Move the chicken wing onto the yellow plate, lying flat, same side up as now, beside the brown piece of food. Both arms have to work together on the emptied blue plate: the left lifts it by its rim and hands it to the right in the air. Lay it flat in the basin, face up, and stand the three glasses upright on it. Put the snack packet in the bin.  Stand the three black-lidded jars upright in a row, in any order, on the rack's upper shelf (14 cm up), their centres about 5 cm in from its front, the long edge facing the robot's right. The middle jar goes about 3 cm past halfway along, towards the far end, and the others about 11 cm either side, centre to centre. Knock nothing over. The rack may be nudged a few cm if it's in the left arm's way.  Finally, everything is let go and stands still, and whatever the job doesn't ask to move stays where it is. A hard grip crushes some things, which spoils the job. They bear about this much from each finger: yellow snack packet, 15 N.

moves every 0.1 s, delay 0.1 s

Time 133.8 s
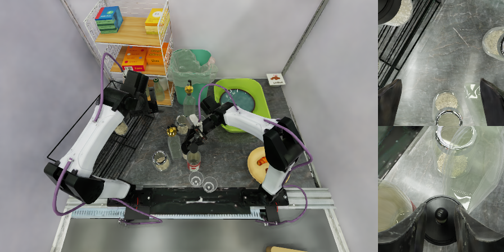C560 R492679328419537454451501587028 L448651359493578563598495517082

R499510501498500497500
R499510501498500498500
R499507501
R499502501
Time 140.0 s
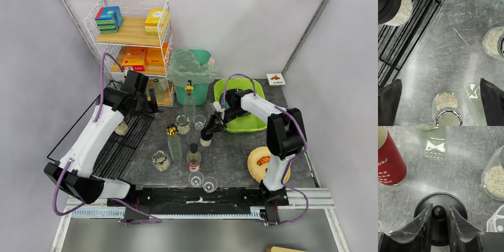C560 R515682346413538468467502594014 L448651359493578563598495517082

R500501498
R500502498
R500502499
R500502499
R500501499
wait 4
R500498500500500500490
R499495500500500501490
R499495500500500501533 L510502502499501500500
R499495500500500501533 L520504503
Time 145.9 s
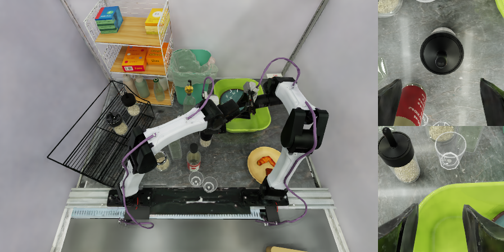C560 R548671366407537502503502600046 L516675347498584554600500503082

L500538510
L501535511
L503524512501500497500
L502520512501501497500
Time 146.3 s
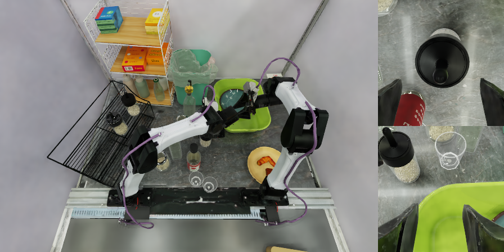C560 R548671366407537502503502600046 L516685347497585553600501504082

L502518511
L500520508
L499518507
L499517507
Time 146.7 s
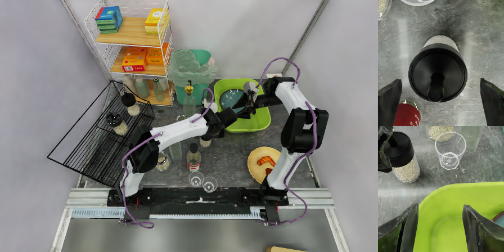C560 R548671366407537502503502600046 L517688349499584555600499504082

L498518506
L497518506
L497519505
L497518505
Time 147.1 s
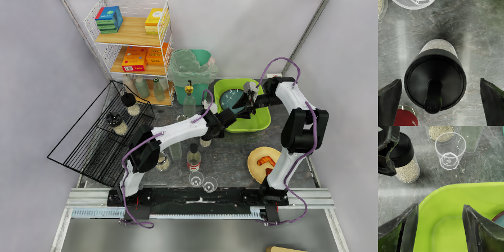C560 R548671366407537502503502600046 L517690350499584555600499504082

L497515504
L497512503
L496510502
L496510502
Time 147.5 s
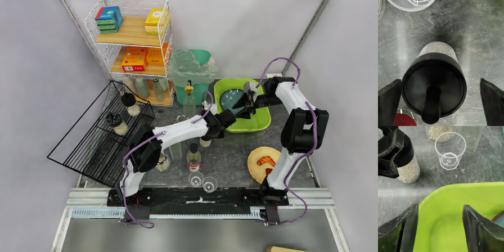C560 R548671366407537502503502600046 L517692351499583555600498504082

L495510502
L496508502
L499505501
L502502499
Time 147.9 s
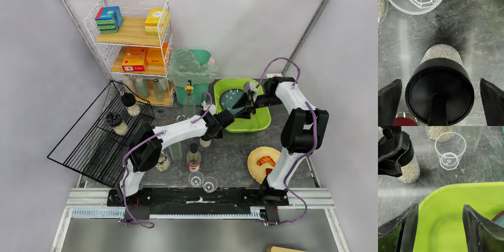C560 R548671366407537502503502600046 L516694352498584554600500503082

L502501498
L501501498
L500501498
hold
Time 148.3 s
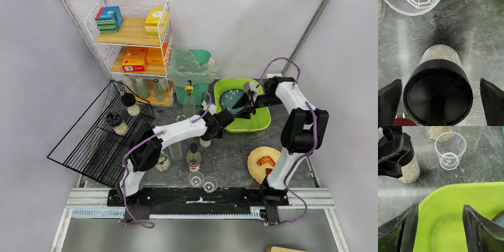C560 R548671366407537502503502600046 L516694351500584554600499502082

hold
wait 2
L500500500500499500460
L500500500500499500460
L500500500500499500460
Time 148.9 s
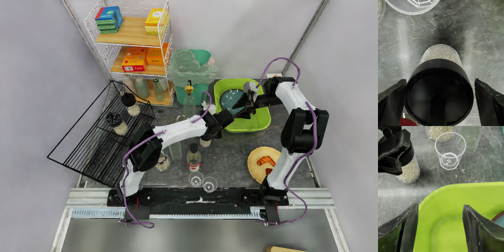C560 R548671366407537502503502600046 L516694351499584554600499502061

L499500500500499500460
L499500500500499500460
L499500500500499500460
L501485501501499499490
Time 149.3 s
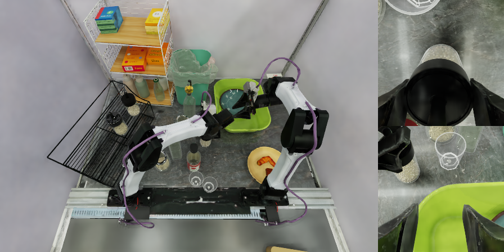C560 R548671366407537502503502600046 L516694351499584554600499502061

L501471502502499499490
L499448504502499498490
L499427507504498496490
L489416511504498496490
L475417511502497497490
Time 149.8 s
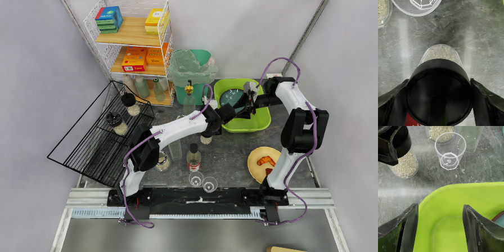C560 R548671366407537502503502600046 L517683352500584554600498502061

L456426513500496500490
L444431513499497502490
L437436510499498502490
L434436506499499501490
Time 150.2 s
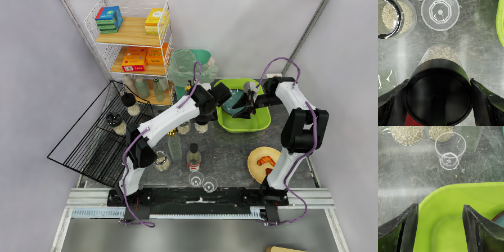C560 R548671366407537502503502600046 L506664360496584553600498510061

L452447499
L456449495502501497490
L459453492503502497490
L457454491503501496490
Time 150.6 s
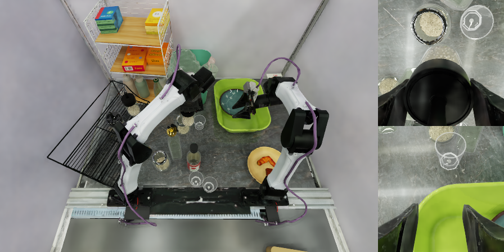C560 R548671366407537502503502600046 L492656362493586550599501513061

L464460493503501496490
L460465492503500497490
L459469488503500497490
L454470486503500498490
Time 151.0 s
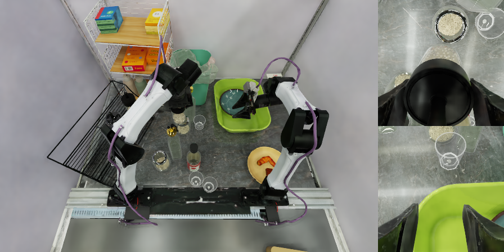C560 R548671366407537502503502600046 L483650362492587549599500515061

L463471487503500497490
L462471486505500497490
L463477482504500497490
L458480478503500498490
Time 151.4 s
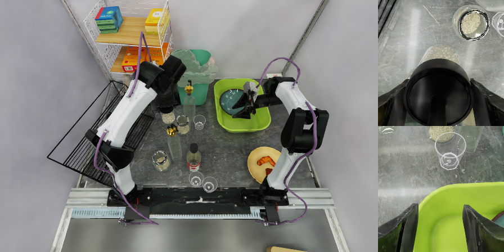C560 R548671366407537502503502600046 L471646359490587548598501519061

L468478484505500496490
L468478482506499496490
L469482478505500497490
L464487473504499497490
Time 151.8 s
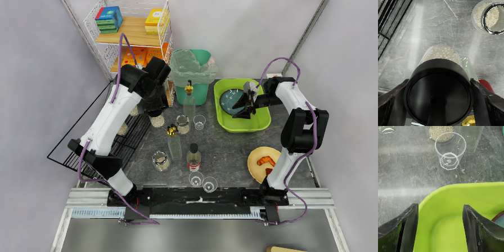C560 R548671366407537502503502600046 L460644353489588547598501522061

L472485480505500497490
L472485478507500497490
L474487476507500498490
L469492470505500498490
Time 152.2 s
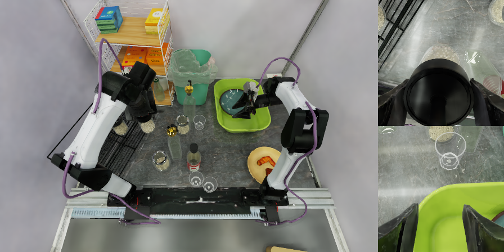C560 R548671366407537502503502600046 L449643345488588546597501525061

L475490478506500498490
L474489478506500498490
L473492477505500499490
L467496472504499499490
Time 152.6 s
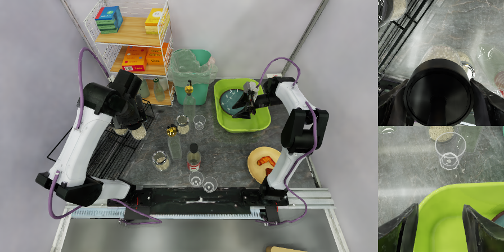C560 R548671366407537502503502600046 L441643337487587547596499528061

L474495478504500499490
L472494479505500499490
L470495481505501500490
L464499480505500500490
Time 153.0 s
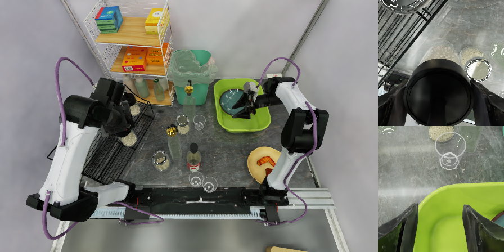C560 R548671366407537502503502600046 L432643331485587547595499532061

L473496486506501501490
L473494494507502501490
L470494502508503501490
L463497505507501501490
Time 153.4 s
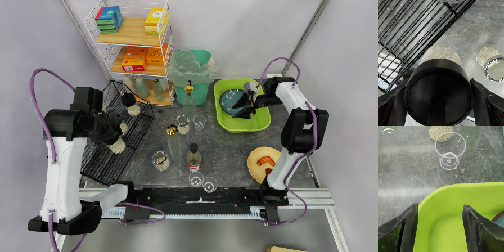C560 R548671366407537502503502600046 L421644324482587546592499538061

L461497510508501502490
L464496514510504503490
L472499518510505504490
L478502519510505504490
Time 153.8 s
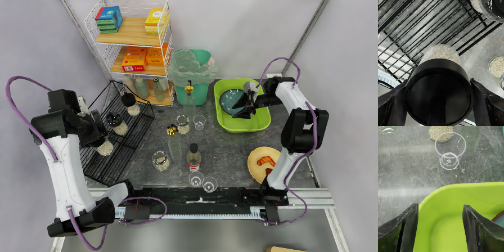C560 R548671366407537502503502600046 L406646323477587543588499548061

L490508518509506504490
L497511516509506503490
L499512513510505503490
L499508512511504504490
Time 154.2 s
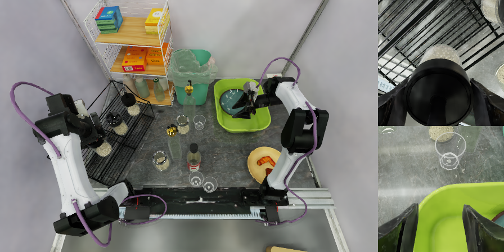C560 R548671366407537502503502600046 L404654324479588542589500545061

L499503512511504504490
L498497513511503504490
L498496513510503504490
L498497513510503503490
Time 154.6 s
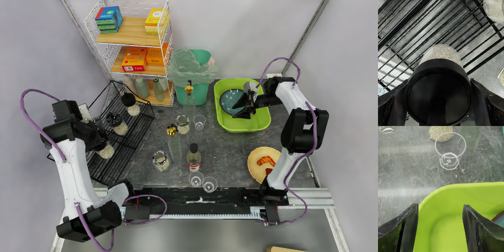C560 R548671366407537502503502600046 L405658324479587544589499545061

L499498511509503503490
L499497510508503503490
L500498509506503502490
L500499507504503501490
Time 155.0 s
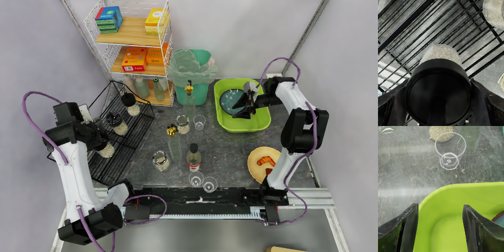C560 R548671366407537502503502600046 L404658325478586547589499545061

L501501505503503501490
L502502504502503500490
L502502504502503500490
L502502503502503500490
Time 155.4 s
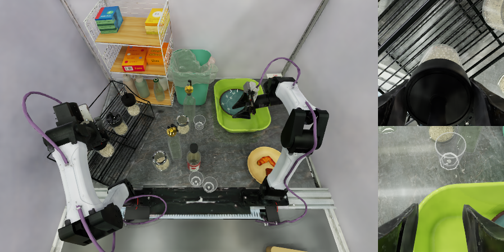C560 R548671366407537502503502600046 L404659325477585547589499545061

L502502503502503500490
L502502503501503500490
L502502503
L502502503
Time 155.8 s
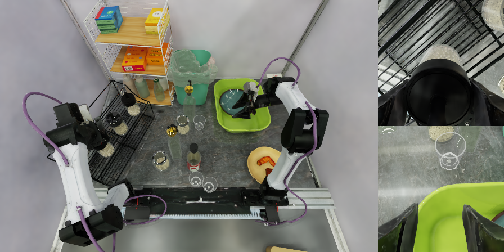C560 R548671366407537502503502600046 L404659326477585548590499544061

L502501502
L502501502
L503501501
L502501500
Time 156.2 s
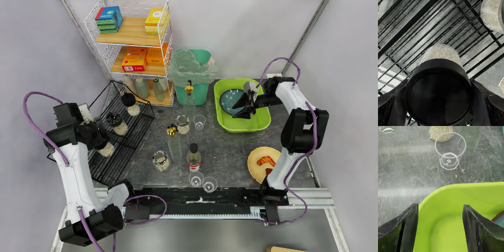C560 R548671366407537502503502600046 L404659326477584549590499543061

L502501500
L502501500
L502501500
R492505501499502497538 L502501500500500499523
R484510502498503494538 L502501500500500499523
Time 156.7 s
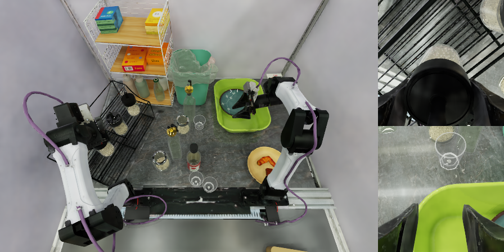C560 R548671366407537502504502600057 L404659326478584549590499543061

R473518504498507493526 L503494496500500499522
R464524506499511492500 L503483494
R468526510500513493500 L503477492
R469525519502516492500 L502474491503499502500
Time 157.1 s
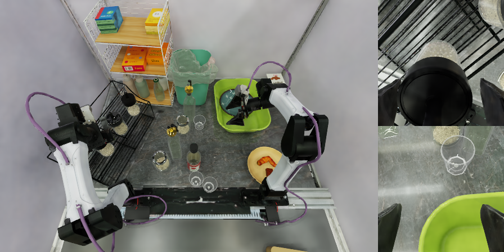C560 R539675362409541503507507600084 L406660325480586547591498541082

R469524528504519492500 L502476490503499502500
R469526527503519492500 L502479489502498501500
R465525526503520492500 L505484482503499501500
R465523528504521492500 L506488476504500501500
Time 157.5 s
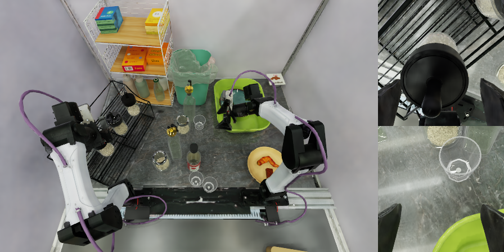C560 R526684363414549512519510598084 L407656323481586547591498541082

R475516526505519493500 L506490476504500501500
R478514525506518494500 L507489479503500502500
R480515525505518495500 L508489483
R484516522505517497500 L503479498
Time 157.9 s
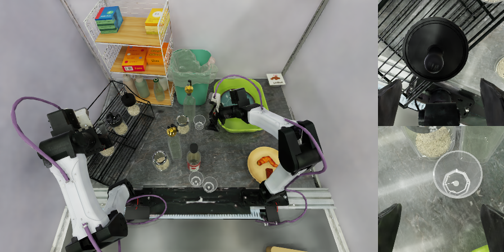C560 R517687366419554523531507595084 L410654317481584551592497540082

R486516518504515499500 L497467511501497502500
R494516516503512500500 L493467513502496503500
R499513516503509500500 L483470516503494503500
R500510515503507499500 L477474513502494502500
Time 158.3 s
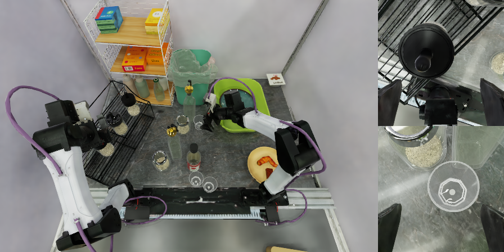C560 R514689367421554529539506592084 L410648322484586549593496536082

R500510513503505499500 L474470514503494503500
R501511511503504499500 L480474511504496504500
R500511511503504499500 L486479510503499503500
R500509509503503499500 L488482508503499503500
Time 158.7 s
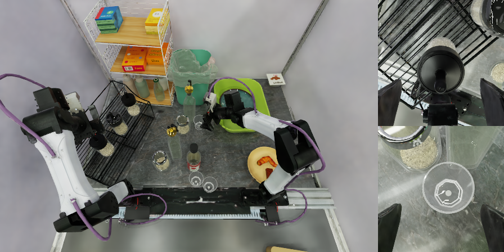C560 R514690368422554531541506591084 L404644327481586548591497541082

R500505507503502499500 L487480511504499503500
R499499505503501500500 L486482510504498503500
R498497503 L488483508504498503500
R499498500 L491484504504498504500
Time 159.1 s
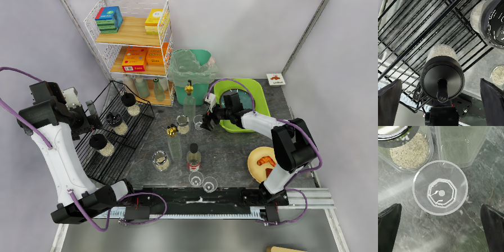C560 R514692370424555535543503590084 L401642331481586548591497541082

L491484504504499504500
R500500498 L491485504504498504500
L489484505504498504500
L489484506504498503500
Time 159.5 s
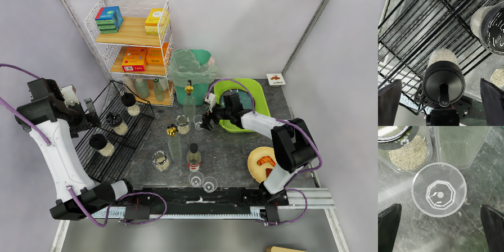C560 R514692370424554535543503590084 L400641332481586548591497541082

L490484504504498504500
L491485502504498504500
L494487500504498503500
L494487499504498503500
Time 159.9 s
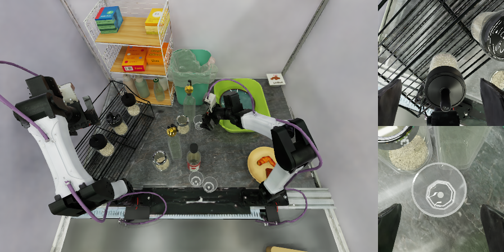C560 R514692370424554535543503590084 L399640334481586548591497541082

L494487499504498503500
L494487499504498503500
L495488499504499503500
L497493499502499502500
L499497499
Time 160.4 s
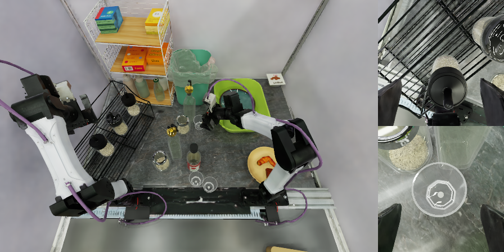C560 R514692370424555535543503590084 L398637334479584551591498542082

hold
hold
hold
hold
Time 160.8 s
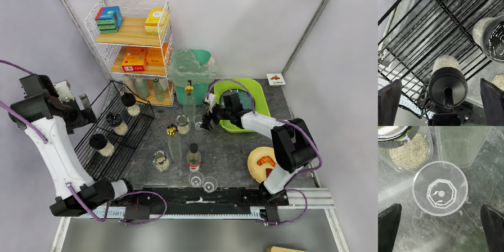C560 R514692370424555534543504590084 L397637333478583551591498542082

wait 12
R492506503
R487512505
R486513506
R487518510
R491520512
R492518514502503500500
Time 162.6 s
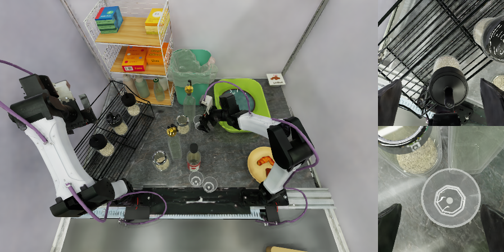C560 R510695369422555531540505591084 L397637333478583551591498542082

R493515514502503500500
R495513514502504500500
R496513513502504499500
R496513513502504499500
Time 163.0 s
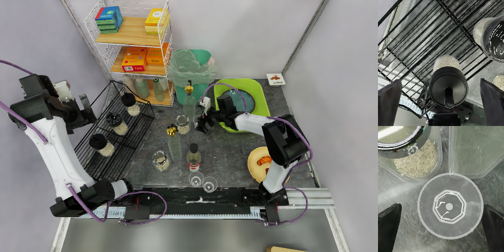C560 R508698370422554531540505591084 L397637333478583551591498542082

R496514513502503499500
R497514512501503499500
R498511512501503499500
R499508511502504499500
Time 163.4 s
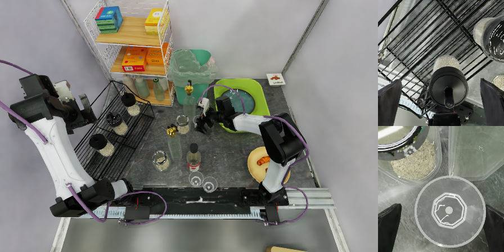C560 R507700370422554531540505591084 L397637333478583551591498542082

R499505512502504499500
R499505511502503499500
R500506511502503499500
R501506511502503499500
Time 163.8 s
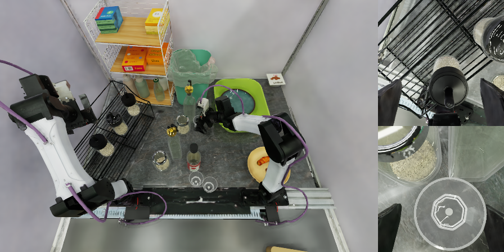C560 R506700370422554532540505591084 L397637333478583551591498542082

R501506509501503499500
R501504506
R501500504
R500498503
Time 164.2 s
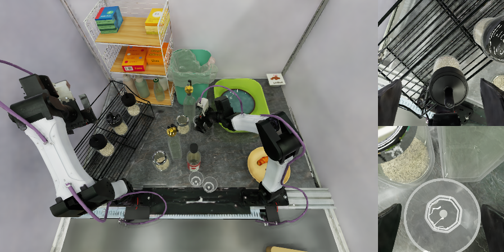C560 R506702373424555534543503590084 L397637333478583551591498542082

R500499501
hold
hold
hold
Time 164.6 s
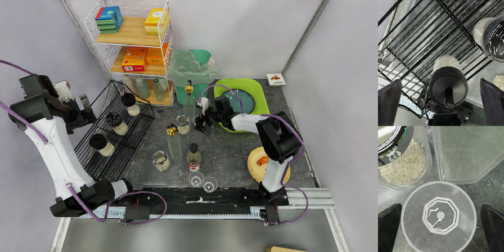C560 R506702373424554535543503590084 L397637333478583551591498542082

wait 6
R500501499500500500460
R500501499500500500460
R501501499500500500460
R501501499500500500460
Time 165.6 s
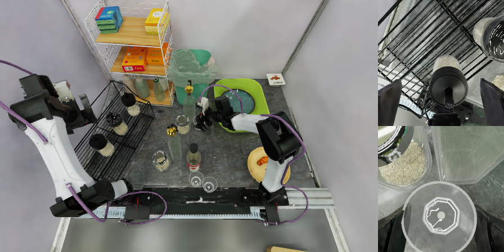C560 R506702373423554535543503590062 L397637333478583551591498542082

R501501499500500500460
R500501499500500500460
R501488498501500501490
R501474497
R504458496502501502490
R506442494503502502490
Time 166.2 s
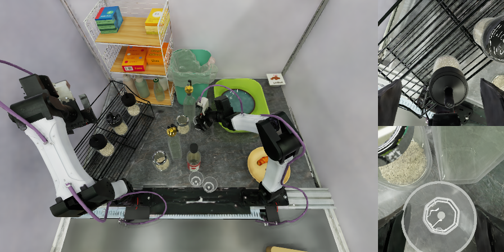C560 R506701372424555534543504590063 L397637333478583551591498542082

R515428503505507504490
R523423511507513504490
R536427524506519504490
R547435532504523503490
